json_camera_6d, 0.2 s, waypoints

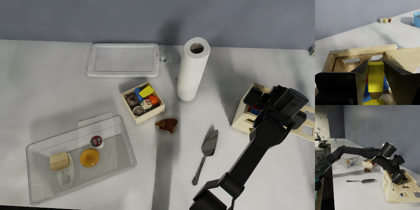R 420 -15 730, 48 -37 79, 82 51 -26, 24. Camera 779, 0 -45 -89
{"arm": {"position": [0.420, -0.015, 0.730], "rotation": [0.308, -0.777, -0.549, 0.820, 0.509, -0.261], "gripper": 0.024}}

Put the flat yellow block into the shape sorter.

{"arm": {"position": [0.421, -0.016, 0.728], "rotation": [0.307, -0.777, -0.550, 0.818, 0.511, -0.265], "gripper": 0.046}}
